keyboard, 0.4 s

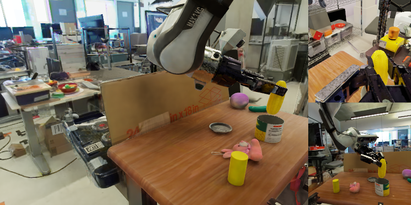R 311 146 494, 94 32 -14, -15 0 -99, 27. Camera 285, -1 33 94, 100 2 0

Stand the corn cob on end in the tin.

> f32 s1 x27
